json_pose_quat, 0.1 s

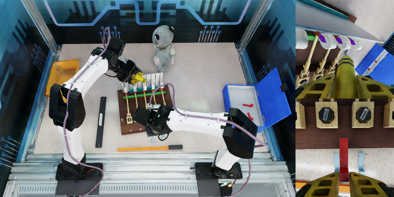R 169 -30 88, 29 4 -96, 14 -99 0, 9. L 386 45 181, 9 -64 -76, 52 -62 59, 21. Camera -173 7 956, 50 0 -87, -1 -100 0
{"right": {"position": [0.169, -0.030, 0.088], "rotation": [0.009, -0.987, -0.067, -0.147], "gripper": 0.009}, "left": {"position": [0.386, 0.045, 0.181], "rotation": [0.343, 0.898, 0.272, -0.052], "gripper": 0.021}}

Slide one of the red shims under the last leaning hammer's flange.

{"right": {"position": [0.168, -0.023, 0.090], "rotation": [0.019, -0.987, -0.075, -0.143], "gripper": 0.000}, "left": {"position": [0.386, 0.045, 0.180], "gripper": 0.000}}
